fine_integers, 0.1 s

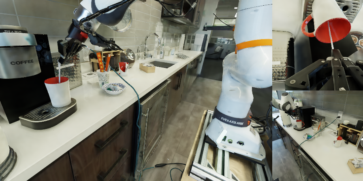R 624 360 235, 46 37 -81, -43 89 16, 1. Camera 80 646 351, 49 -78 -40, -83 -55 5
62432,36024,23455,-5045,25108,3814,125

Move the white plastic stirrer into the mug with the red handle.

62356,35994,23388,-5049,25161,3799,2978
